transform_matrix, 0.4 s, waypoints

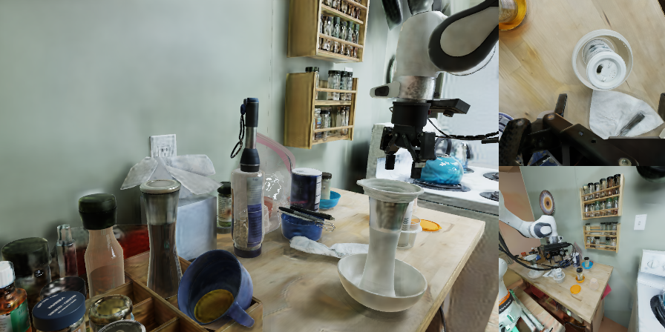R 358 -58 175, 0 3 -100, -83 56 1, 87. Camera 110 716 339, 68 -71 -21, -72 -69 2
matrix: -0.557 -0.830 0.004 0.358 -0.830 0.557 0.032 -0.058 -0.029 0.015 -0.999 0.175; gripper: 0.087

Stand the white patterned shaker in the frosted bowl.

matrix: -0.574 -0.819 0.002 0.353 -0.819 0.574 -0.004 -0.064 0.002 -0.004 -1.000 0.181
